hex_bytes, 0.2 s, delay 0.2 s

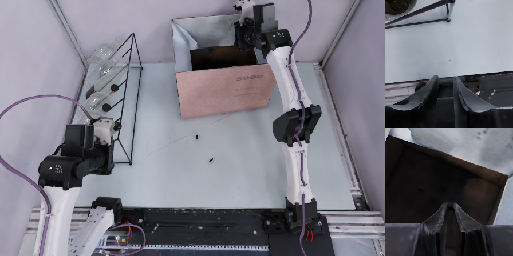R 148 678 768, -38 52 77, 89 -2 46, 8. L -280 748 320, 8 83 56, 99 0 -14, 19. Camera 954, -2 86 51, 100 3 0

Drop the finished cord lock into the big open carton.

75581C8CF7DA7CC824F78800800800800800800C44
